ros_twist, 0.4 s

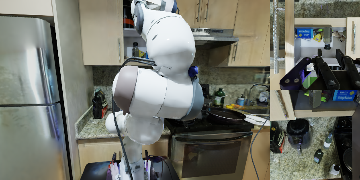R 266 -154 785, 95 -3 -30, 3 100 0, 37. Camera -510 38 540, 98 -11 -18, -11 -99 0

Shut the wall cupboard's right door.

twist: {linear: {x: -0.105, y: -0.095, z: -0.024}, angular: {x: -0.01, y: 0.12, z: 0.22}}
gripper: {position: 0.034}
